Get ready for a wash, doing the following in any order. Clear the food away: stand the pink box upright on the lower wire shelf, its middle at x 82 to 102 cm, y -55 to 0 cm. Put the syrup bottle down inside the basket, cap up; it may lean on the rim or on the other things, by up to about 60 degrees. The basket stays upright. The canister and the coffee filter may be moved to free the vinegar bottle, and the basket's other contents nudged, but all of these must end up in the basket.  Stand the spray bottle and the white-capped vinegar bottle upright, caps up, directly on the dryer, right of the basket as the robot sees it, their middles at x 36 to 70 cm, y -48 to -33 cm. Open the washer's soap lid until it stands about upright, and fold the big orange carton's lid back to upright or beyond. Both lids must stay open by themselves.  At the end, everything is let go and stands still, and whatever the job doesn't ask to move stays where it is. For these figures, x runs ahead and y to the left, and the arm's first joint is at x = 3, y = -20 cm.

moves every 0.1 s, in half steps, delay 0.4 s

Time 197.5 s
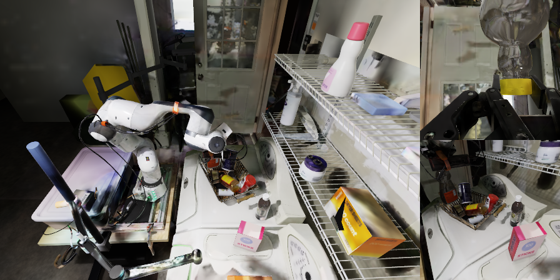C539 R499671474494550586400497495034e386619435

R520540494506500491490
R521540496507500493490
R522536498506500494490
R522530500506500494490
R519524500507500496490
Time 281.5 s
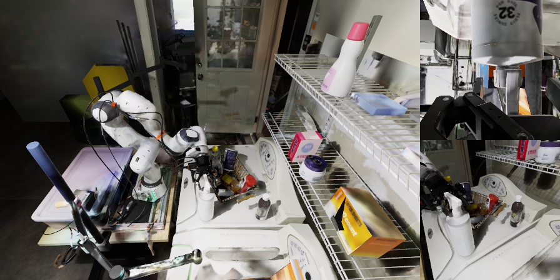C539 R494697400521537409597500522075e373620465

R480466536498506501500
R487486513499508503500
R490496504499508503500
R490498504499508503500
R490498504499508503500
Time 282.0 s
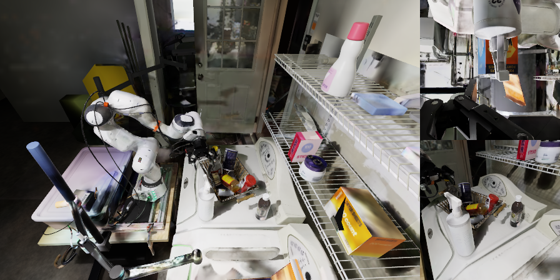C539 R490684418523536410597498524084e361626464

R496496505499508503500
R500496504
R504498502
R504502500
R503502498
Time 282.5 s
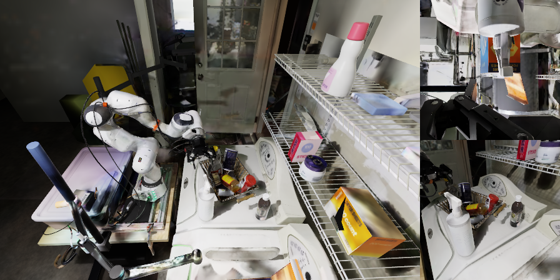C539 R488683419521536409597499522084e360627464

R502502496
hold
hold
hold
hold
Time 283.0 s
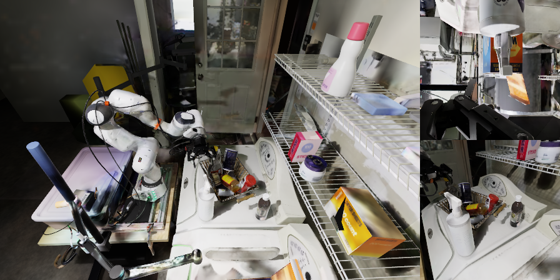C539 R489683420519536409598500521084e362625464

hold
hold
hold
hold
hold
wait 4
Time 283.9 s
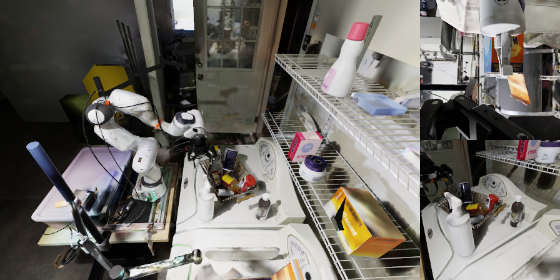C539 R489683419519536409598500520084e362625465

hold
hold
hold
hold
hold
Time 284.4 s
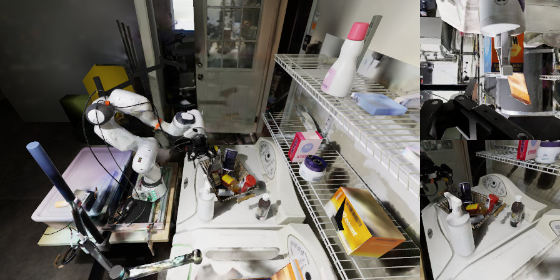C539 R489683419519536409598500520084e362625465

done
